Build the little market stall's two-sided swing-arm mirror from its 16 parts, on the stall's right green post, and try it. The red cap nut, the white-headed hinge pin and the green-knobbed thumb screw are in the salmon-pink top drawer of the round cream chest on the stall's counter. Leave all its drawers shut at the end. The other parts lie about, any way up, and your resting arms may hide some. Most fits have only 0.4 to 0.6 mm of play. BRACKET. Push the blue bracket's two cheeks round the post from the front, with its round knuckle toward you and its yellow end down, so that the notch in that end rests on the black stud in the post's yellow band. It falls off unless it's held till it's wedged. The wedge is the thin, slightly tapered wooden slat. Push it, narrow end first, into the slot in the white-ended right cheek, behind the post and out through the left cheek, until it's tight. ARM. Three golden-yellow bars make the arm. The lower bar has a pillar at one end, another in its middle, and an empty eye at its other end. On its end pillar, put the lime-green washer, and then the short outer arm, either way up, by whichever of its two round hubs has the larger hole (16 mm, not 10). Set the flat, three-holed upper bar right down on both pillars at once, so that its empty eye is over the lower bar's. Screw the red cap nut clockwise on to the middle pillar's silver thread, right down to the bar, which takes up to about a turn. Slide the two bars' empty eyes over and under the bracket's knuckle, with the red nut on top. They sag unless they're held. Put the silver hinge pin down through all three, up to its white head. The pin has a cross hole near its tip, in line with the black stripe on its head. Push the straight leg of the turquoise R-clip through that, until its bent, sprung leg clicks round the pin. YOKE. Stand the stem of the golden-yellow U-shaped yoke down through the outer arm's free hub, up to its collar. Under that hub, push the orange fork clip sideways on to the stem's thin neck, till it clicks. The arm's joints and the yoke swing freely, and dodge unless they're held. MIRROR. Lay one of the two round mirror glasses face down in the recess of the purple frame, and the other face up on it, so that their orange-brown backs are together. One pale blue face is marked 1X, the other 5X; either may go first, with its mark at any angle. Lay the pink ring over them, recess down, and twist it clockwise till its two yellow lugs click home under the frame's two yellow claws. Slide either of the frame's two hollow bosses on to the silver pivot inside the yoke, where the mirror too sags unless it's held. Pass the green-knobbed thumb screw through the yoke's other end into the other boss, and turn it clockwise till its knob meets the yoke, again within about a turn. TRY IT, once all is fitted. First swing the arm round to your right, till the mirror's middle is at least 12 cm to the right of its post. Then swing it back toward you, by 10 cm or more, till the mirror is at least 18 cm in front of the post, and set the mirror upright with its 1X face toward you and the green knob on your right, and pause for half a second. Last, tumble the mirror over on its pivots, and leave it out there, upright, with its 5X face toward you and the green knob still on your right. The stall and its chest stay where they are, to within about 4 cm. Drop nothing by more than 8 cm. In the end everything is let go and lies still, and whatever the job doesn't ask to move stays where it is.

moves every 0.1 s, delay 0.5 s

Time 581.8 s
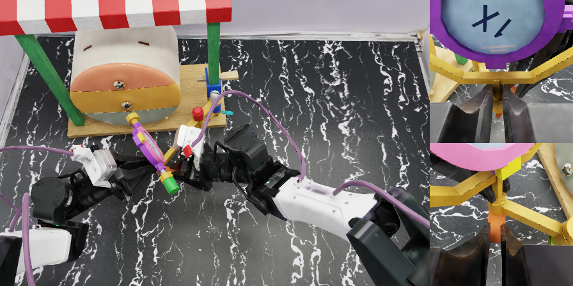C564 R479685327405528517516495599013 L473674327586491551551500414011

R501503500
R500503500
R500503500
R502503500 L499498500
R503503500 L499498501
R504503500499500499517 L499498501
R504502500499500499517 L498498501
R504502500499500499515 L498499502
R505503501 L496500504
R507503502 L495501505500497501491
R509503502 L494501505500497501491
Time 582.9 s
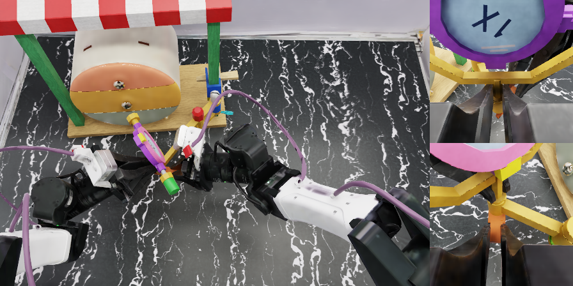C564 R479685327406528517516495599014 L473674326586491550551500414011

R514504502 L494501505500496501491
R518505500499502498500 L494501505500496501491
R522507500499502498500 L494501505500496501491
R524506502499503498500 L494502505500496501491
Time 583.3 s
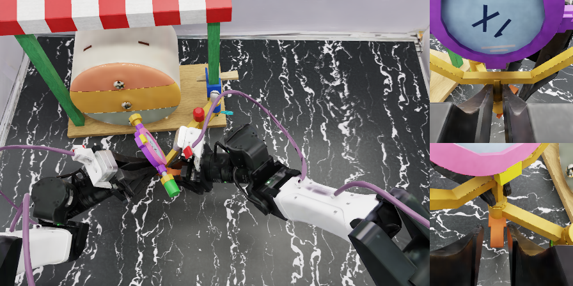C564 R478685326405528515514496599029 L474674325587491548548500412011

R523506503499503499500 L494502505500496501491
R517506504499503499500 L494502505500496501491
R515506503 L494502505500496501491
R513505504 L494502505501496501491
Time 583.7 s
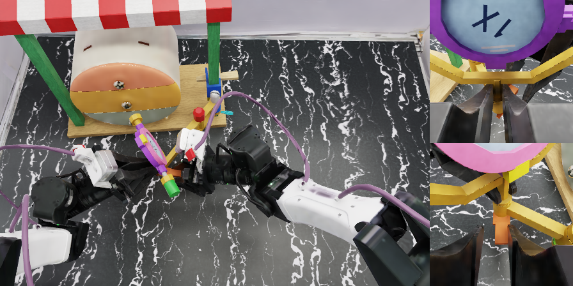C564 R481684324405528514513495599029 L474673325587491548548500412011

R515505504 L494502505501496501491
R516504505 L494502505500496501491
R516504504 L494502505501496501491
R513504504 L494502505501496501491
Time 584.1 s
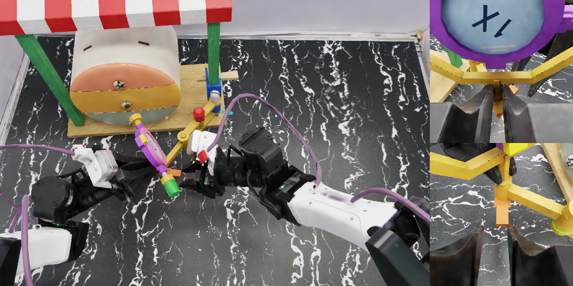C564 R485685323405528514513496599029 L474673325587491548548500412011

R510503504 L494502505501496501491
R507503505 L494502505500496501491
R506504505 L494502505501496501491
R507505506 L494502505501496501491
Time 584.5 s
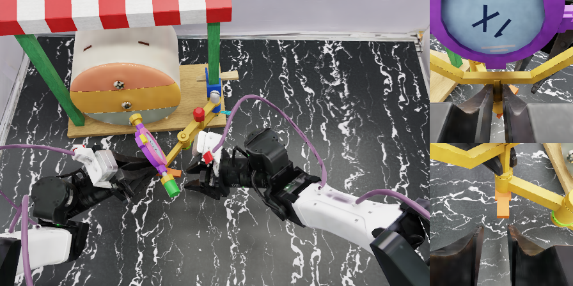C564 R488685323405528514514496599029 L474673325587491548548500412011

R506505506 L494502505501496501491
R506504505 L494502505500496501491
R503503503 L494502505500496501491
R501502502 L494502505501496501491
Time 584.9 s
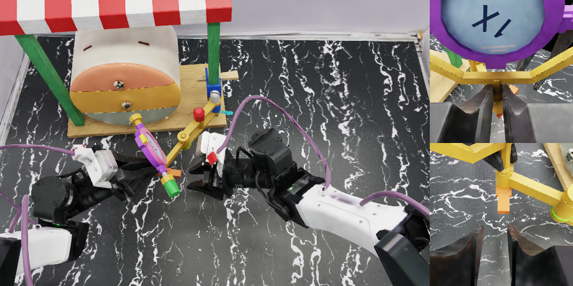C564 R489685323405528514513496599029 L474673325587491548548500412011

L494502505501496501491
R500500502 L494502506501496501491
L494502505501496501491
L494502505501496501491
L494502505501496501491
